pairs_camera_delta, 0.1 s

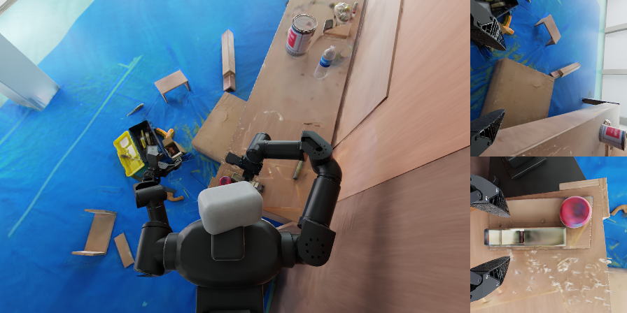R 75 124 1219, 0 37 93, 43 -84 34, 65. L -350 -10 1245, 23 -53 81, 96 24 -12, 92. Camera 1294, 0 -37 -93

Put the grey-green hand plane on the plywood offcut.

R: position x=+0 y=-6 z=-12 rotation rx=+0.1 ry=+0.0 rz=-0.1 grip=-1
